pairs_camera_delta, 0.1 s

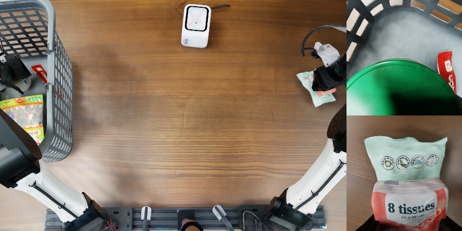R 463 -96 911, -1 29 96, 93 -34 12, 46. L -480 -114 885, -21 -3 98, 83 -53 17, 68. Camera 904, -1 -30 -95

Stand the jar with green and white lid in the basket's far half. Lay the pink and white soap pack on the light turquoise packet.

R: position x=+0 y=+0 z=+0 grip=-4 | L: position x=+3 y=+4 z=+11 rotation rx=+0.3 ry=+0.4 rz=+0.1 grip=-5
